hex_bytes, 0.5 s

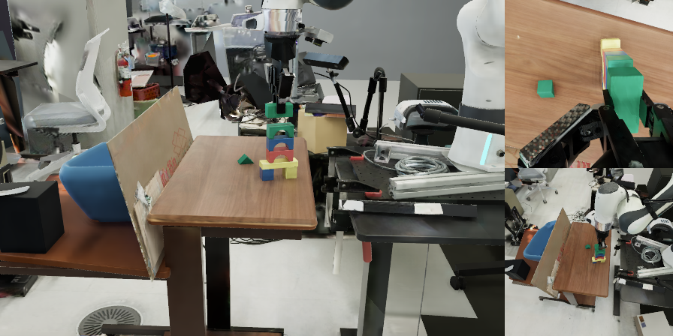R 63 252 1123, 0 100 0, 21 0 -98, 29. Camera 428, 0 34 94, 100 0 0

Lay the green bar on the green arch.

82381F88D8028097D0FF0
